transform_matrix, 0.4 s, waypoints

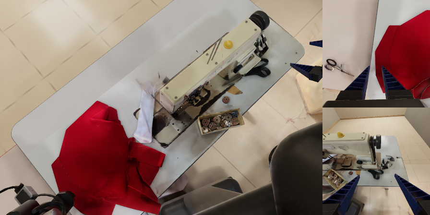R 334 -401 197, 72 34 -60, 40 -91 -3, 103. L 191 452 52, 23 13 -97, 52 -85 1, 38. Camera 160 135 852, 25 -10 -96, -36 -93 0
right matrix: 0.558 0.404 0.725 0.334 0.217 -0.914 0.343 -0.401 0.801 -0.034 -0.598 0.197; gripper: 0.103
left matrix: 0.825 0.519 0.226 0.191 0.503 -0.855 0.129 0.452 0.260 0.007 -0.966 0.052; gripper: 0.038

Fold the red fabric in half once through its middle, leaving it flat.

left matrix: 0.824 0.520 0.227 0.190 0.503 -0.854 0.132 0.448 0.262 0.005 -0.965 0.017
